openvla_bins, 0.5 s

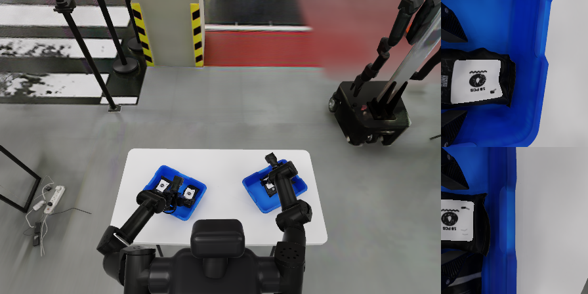R 289 204 1559, -16 31 94, 87 -40 28, 81. L -192 295 1503, 32 12 94, 90 27 -34, 88. Camera 1431, 0 -57 -82

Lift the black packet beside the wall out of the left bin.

128 128 128 128 128 128 202 126 128 131 133 120 135 216
